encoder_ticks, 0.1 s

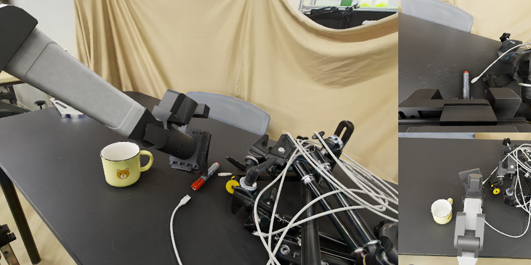R joints -1 130 87 5 -3 -17, 575 -12 32, 79 4 -61, 20 -96 20, 35. Camera 189 -331 399, 68 58 -45, 67 -74 5
2040,3528,3034,2109,2019,1856,35

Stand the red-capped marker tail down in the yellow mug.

2035,3567,3043,2183,2006,1853,36
